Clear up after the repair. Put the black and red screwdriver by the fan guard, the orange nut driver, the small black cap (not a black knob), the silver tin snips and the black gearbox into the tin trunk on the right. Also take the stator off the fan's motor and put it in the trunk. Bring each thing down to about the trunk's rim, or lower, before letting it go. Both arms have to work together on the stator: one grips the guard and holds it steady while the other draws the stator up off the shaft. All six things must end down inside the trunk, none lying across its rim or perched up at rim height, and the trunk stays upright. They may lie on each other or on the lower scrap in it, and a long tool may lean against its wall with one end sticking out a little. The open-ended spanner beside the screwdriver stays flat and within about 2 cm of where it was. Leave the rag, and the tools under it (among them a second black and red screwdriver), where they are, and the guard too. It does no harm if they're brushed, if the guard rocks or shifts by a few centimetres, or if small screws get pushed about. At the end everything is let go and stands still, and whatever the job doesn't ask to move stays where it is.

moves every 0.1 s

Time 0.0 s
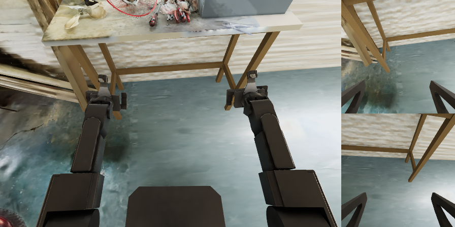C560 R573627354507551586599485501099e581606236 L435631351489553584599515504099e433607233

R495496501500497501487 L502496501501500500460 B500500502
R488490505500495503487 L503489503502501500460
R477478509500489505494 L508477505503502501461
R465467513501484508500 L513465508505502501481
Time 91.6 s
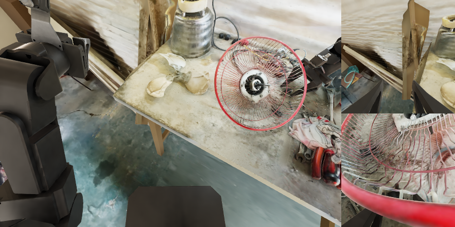C561 R601605332436573476464500593041e622520288 L447553330503527596597522491044e425601238

R500500501500500500492
R501500500500500500492
R502500500500501500492
R502500500500501500492
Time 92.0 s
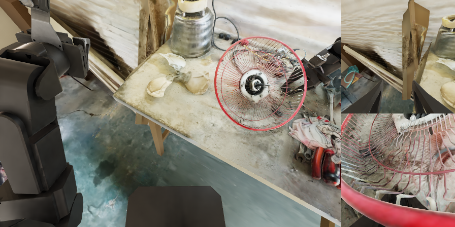C561 R601605332436573475464500593029e621520288 L447553330503527596597522491044e425601238

R501499500500500500492
R501499501500500500492
R501500501500501500492
R502500501500501500495
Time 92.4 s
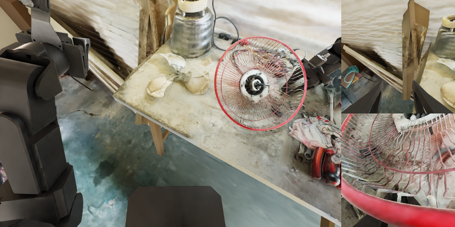C561 R601605332436573475464500593026e621520288 L447553330503527596597522491044e425601238

R501499500500500500506
hold
hold
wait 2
R502497501500500500490
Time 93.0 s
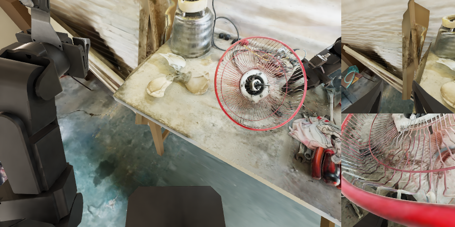C561 R601605332436573475464500593026e621520288 L447553330503527596597522491044e425601238

R504495501
R511490501
R516484502
R522474503
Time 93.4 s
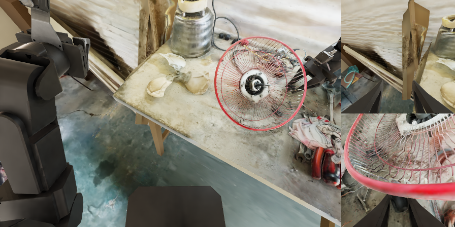C561 R604601332436572473463501593026e623517287 L447553330503527596597522491044e425601238

R527470499
R531460496509505494490
R531453494515508489490
R516452493519508491490
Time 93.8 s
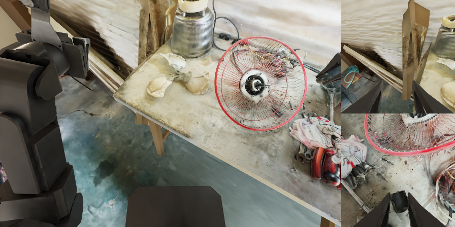C561 R619586330446584491473493596026e632508274 L447553330503527596597522491044e425601238

R502463498522507490490
R493470498522506490490
R494471497521506489490
R500470496522506487490
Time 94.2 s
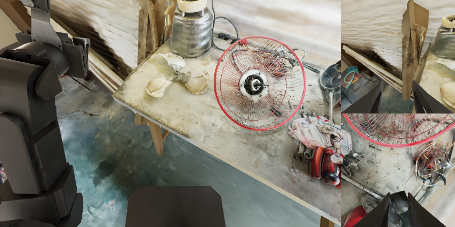C561 R622575331466591525482468593026e643505251 L447553330503527596597522491044e425601238

R501472493522506487490
R508473487521506486490
R514474483520506484490
R526477474516504483490
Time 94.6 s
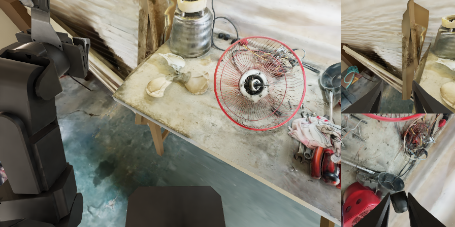C561 R631566327493584553482447583026e647506231 L447553330503527596597522491044e425601238

R535480466512501483490
R545486461506500486490
R548490459501498489490
R550493461499497490490
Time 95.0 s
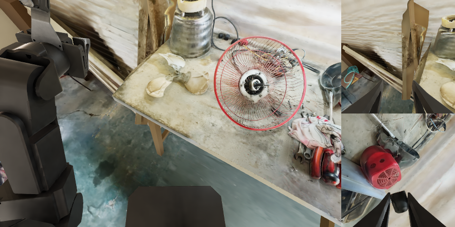C561 R651562311509581558468447579026e647507212 L447553330503527596597522491044e425601238

R552495461498498490490
R555498458496499490490e492486469
R560498458496500490490e491482473
R564498455496501489490
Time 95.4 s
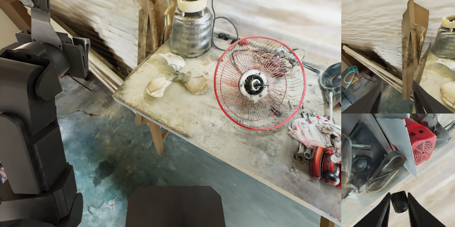C561 R672562296518582555455458578026e644502200 L447553330503527596597522491044e425601238

R564496456497501489490
R564499454496502489490
R564502452495502489490
R564503451494501489490e496486496
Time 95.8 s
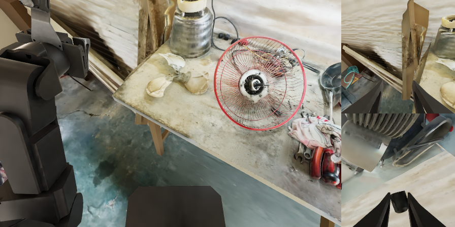C561 R695560282529579554445468577026e642499194 L447553330503527596597522491044e425601238

R566502449495502489490e498487502
R567508447491503490490
R566514447489502493490
R549534460482502502490
